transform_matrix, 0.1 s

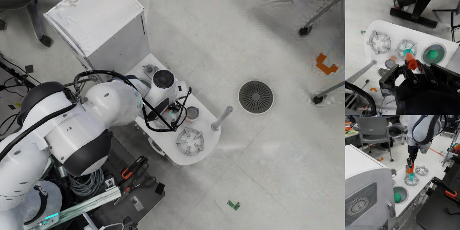R 585 3 171, 0 0 -100, -31 95 0, 35. Camera 391 -257 1376, 15 17 -97, 75 -66 0
matrix: -0.950 -0.313 -0.005 0.585 -0.313 0.950 0.002 0.003 0.004 0.003 -1.000 0.171; gripper: 0.035

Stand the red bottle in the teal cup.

matrix: -0.949 -0.315 -0.007 0.590 -0.315 0.949 0.004 0.004 0.005 0.006 -1.000 0.145; gripper: 0.000
